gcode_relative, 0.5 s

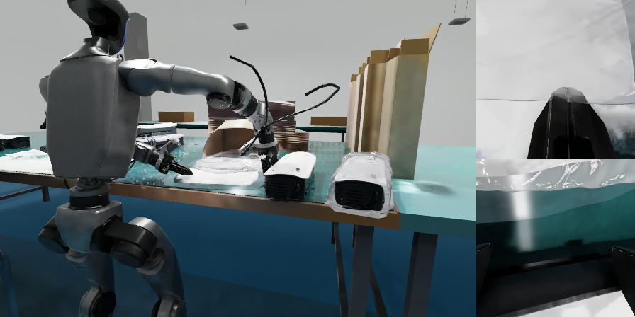R 263 -408 32, 24 -12 -96, 97 -1 25, 82. L 182 -156 25, 34 -85 -41, -93 -38 1, 0. Camera -564 -562 222, 94 30 -18, 31 -95 1

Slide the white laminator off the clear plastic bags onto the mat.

T1 G91 G1 X0.7 Y0.6 Z-0.3 A0.1 B0.0 C0.3 S81.8
